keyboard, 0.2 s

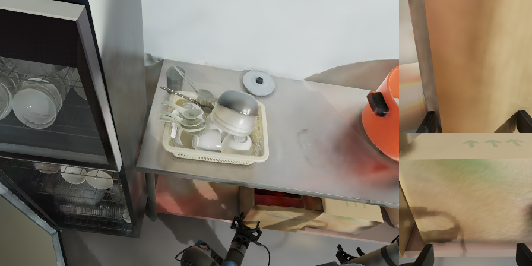R 840 1306 291, 10 50 86, 99 0 -11, 88. L 411 1390 441, 47 21 86, 87 0 -48, 88. Camera 937, 9 82 56, 99 -11 0

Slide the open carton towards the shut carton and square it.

L> d3 w5
